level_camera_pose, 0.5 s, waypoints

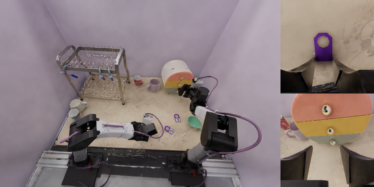R 320 623 550, -14 16 98, 98 17 11, 66. L 11 783 258, 15 87 47, 95 0 -32, 39. Camera 801, -1 78 63, 100 1 0
R580656387486516598598517511066 L503696314515587547595500468039

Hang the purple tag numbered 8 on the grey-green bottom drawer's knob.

R571655371466520592584550521066 L504685316523588542594492466027
